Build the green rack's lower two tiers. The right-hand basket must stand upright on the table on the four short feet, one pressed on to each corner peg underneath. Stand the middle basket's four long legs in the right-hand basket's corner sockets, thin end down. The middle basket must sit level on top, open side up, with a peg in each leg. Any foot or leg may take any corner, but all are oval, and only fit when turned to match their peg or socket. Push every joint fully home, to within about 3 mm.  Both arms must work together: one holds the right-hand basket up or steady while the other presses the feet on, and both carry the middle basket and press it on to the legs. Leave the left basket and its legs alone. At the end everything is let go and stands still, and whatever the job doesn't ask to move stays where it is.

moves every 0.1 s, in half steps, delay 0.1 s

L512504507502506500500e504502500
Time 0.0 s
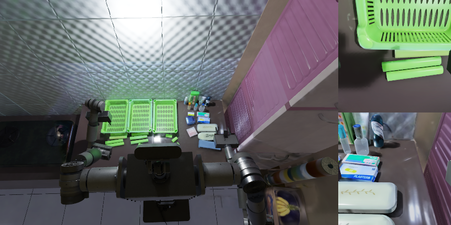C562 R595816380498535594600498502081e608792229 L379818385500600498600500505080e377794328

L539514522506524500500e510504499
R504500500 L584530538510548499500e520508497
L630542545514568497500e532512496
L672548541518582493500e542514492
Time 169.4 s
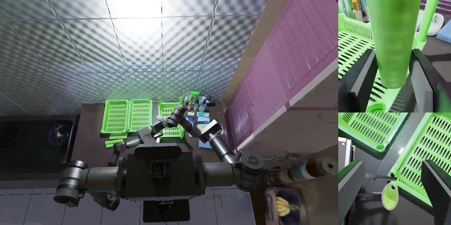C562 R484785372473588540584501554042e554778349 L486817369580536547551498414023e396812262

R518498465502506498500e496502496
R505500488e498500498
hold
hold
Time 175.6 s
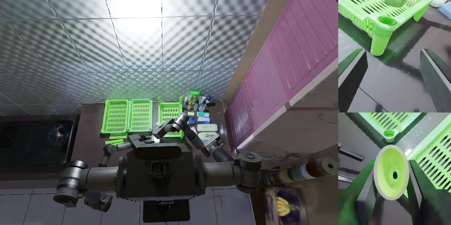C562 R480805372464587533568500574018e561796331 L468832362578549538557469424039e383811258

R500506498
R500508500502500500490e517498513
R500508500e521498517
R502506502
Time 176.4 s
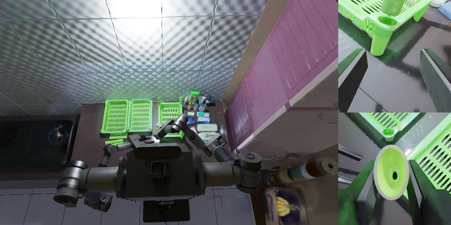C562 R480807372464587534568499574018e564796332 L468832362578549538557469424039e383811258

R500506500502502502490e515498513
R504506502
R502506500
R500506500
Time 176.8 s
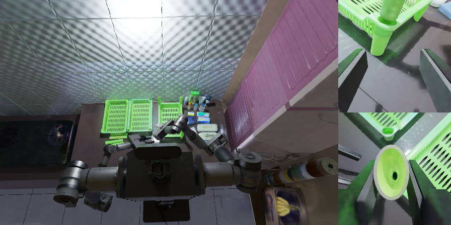C562 R480809372463586535568500573018e566796333 L468832362578549538557469424039e383811258

hold
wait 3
R500502500
R502504500
R502506498500500498490
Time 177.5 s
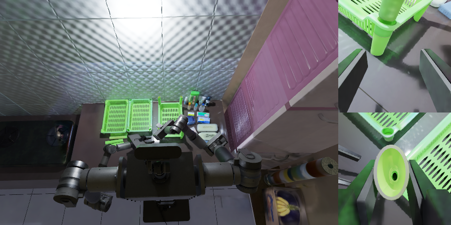C562 R480809372463586535568499573018e567796333 L468832362578549538557469424039e383811258

R500506500
R500504500
R500506500e509496510
R500506500e509494512
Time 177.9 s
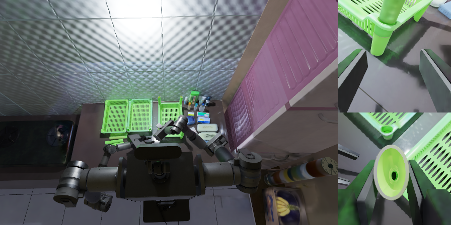C562 R481811372464586535568499573018e567796333 L468832362578549538557469424039e383811258

R502504502
R502504502
R500506500
R500506500
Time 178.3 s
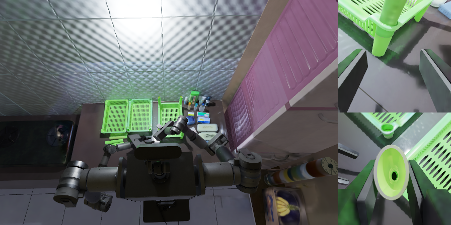C562 R481812372464586535568499573018e568796334 L468832362578549538557469424039e383811258

R500504500
R500504500
R500506500e507496510
R500506500e509494512
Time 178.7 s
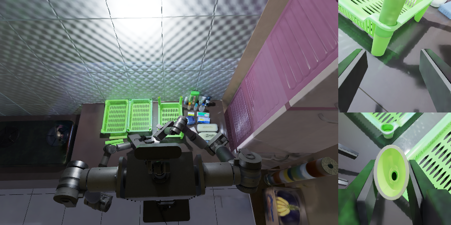C562 R480813371464586535568499573018e569796334 L468832362578549538557469424039e383811258

R502504502
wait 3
R500502498
R500504496
hold
R500504500
R500506500
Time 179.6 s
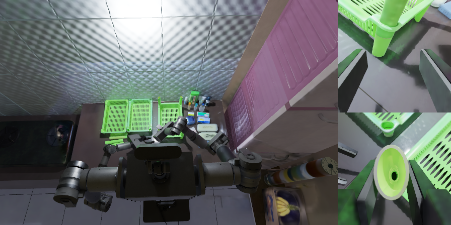C562 R480814371464586535568499573018e570796335 L468832362578549538557469424039e383811258

R502506498
R504506498
R504506498
R502504498
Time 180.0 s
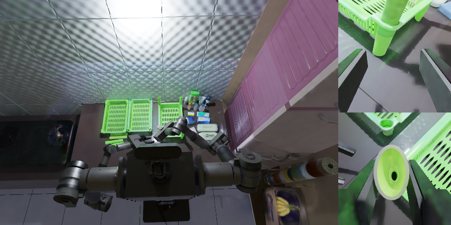C562 R481815371464586535568499573018e571796335 L468832362578549538557469424039e383811258

R502504498e508496508
R502504498e510496508
R504504500
R500500500
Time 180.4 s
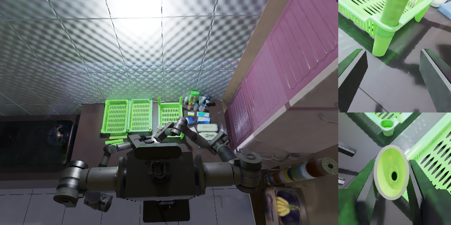C562 R481815371463586536568499573018e572796335 L468832362578549538557469424039e383811258

hold
R498498500
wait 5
R500500500502500500525
R500500500502500500525
R500500500500500500514
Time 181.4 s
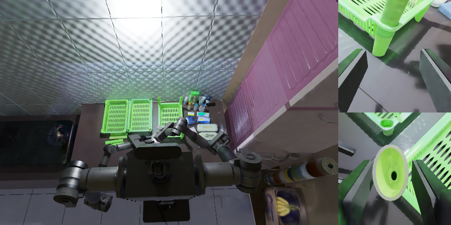C562 R481815371463586536568499573035e572796335 L468832362578549538557469424039e383811258

hold
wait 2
R500480500
R500460500
R498442502
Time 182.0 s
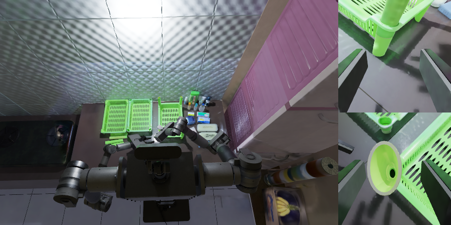C562 R482814371465587535569498573042e571795336 L468832362578549538557469424039e383811258

R498430502
R496440502
R494456502
R496476502
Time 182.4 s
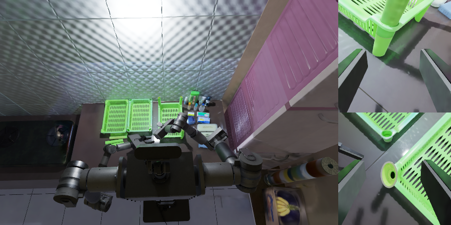C562 R482802371464586536569498573042e566790341 L468832362578549538557469424039e383811258

R498492502e499492510
hold
hold
hold
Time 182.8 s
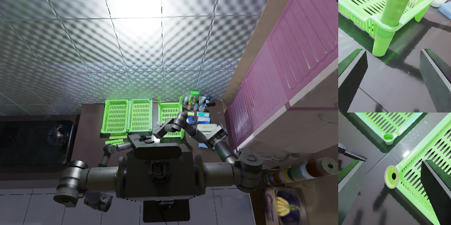C562 R481799371464586536568499573042e565789343 L468832362578549538557469424039e383811258

hold
L500500500516508507500
L500500500529518513500
L500502498545530524500
L500504498561540531500
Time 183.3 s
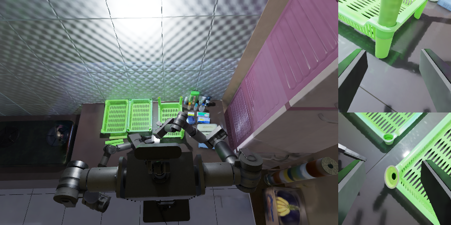C562 R481799371464586536568499573042e565789343 L468832362578549539551487415039e379810259

L498502498549532526500
L496504496535522520500
L498500498520512509500
hold
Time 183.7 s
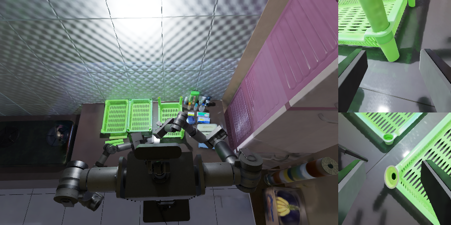C562 R481799371464586536568499573042e565789343 L468832361578549539531524408039e369809264

hold
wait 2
L500502504502504504500e497500512
L499504512509516512500e492500542
L495504528523530523500e482498575
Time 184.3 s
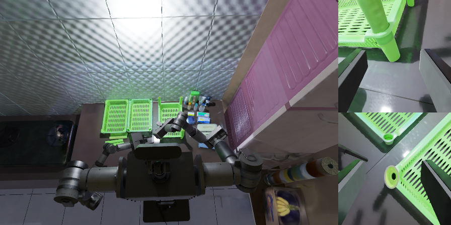C562 R481799371464586536568499573042e565789343 L468832362578550538527528408039e367809267

L484504543530542534500e475492607
L469502557536548542500e469480633
L452494572540552548500e465466644
L436486583540554550500e465452648
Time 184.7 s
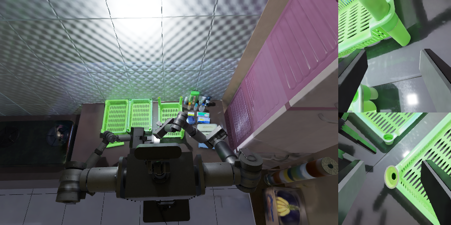C562 R481799371464586536568499573042e565789343 L463834369573564525485550415039e362806289

L421474588538552550500e465440640
L416468584532546548500e468434625
L418464574524538541500e473434603
L433464559518528531500e480446575
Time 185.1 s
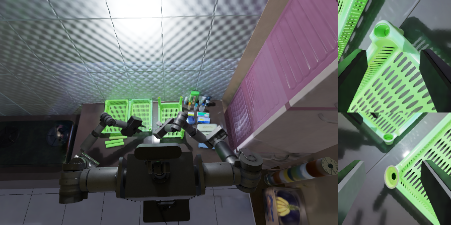C562 R481799371464586536568499573042e565789343 L447831384554582518437554443039e355795315

L458472538511514519500e488464543
L485486517504504506500e495484518
L498496506
hold
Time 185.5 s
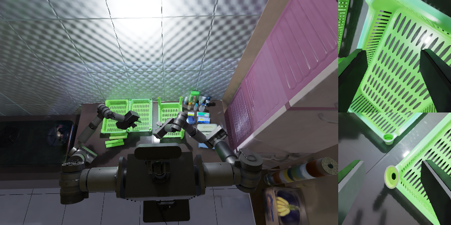C562 R481799371464586536568499573042e565789343 L440827391546587519426549454039e353788324

hold
hold
L498504506502504502500e500496506
L493514524503514510500e501482526
L480524547507524520500e503462552
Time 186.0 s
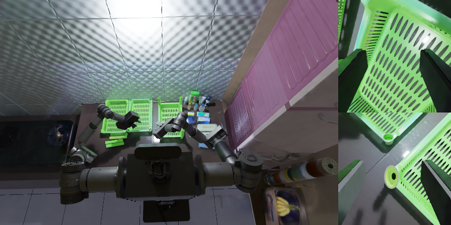C562 R481799371464586536568499573042e565789343 L439828392544588518424547456039e353786326

L464524570511532527500e503444568
L450520582510534531500e504430576
L436514587508532532500e506422574
L434504581508530530500e507424566
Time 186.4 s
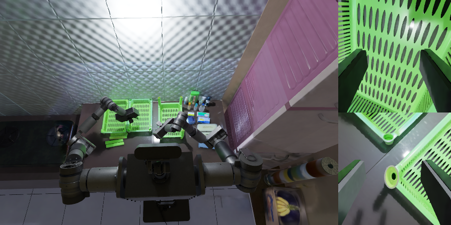C562 R481799371464586536568499573042e565789343 L430835405529594515407532480039e353775338

L441496567507522524500e505436550
L460492544503512516500e504460530
L483494519502504506500e503484512
L498496506
